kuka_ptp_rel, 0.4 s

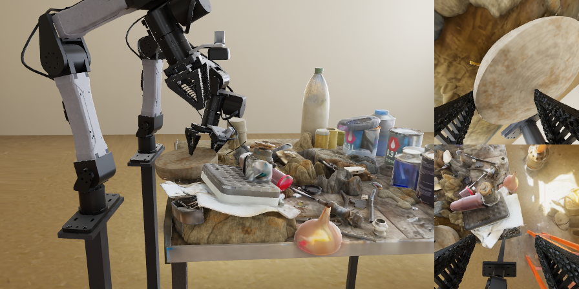R joints -14 78 99 -84 -7 -12, 277 -285 303, 46 1 -89, 0 -100 -2, 94. L joints -14 95 58 -63 13 34, 216 148 48, -22 -17 -96, -71 -65 28, 89. Camera 391 -1081 442, -10 95 -28, 99 10 1

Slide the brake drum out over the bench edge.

L: PTP_REL {A1 1.75, A2 -1.03, A3 1.71, A4 2.54, A5 -4.99, A6 -0.01}
L: GRIP(87.3)
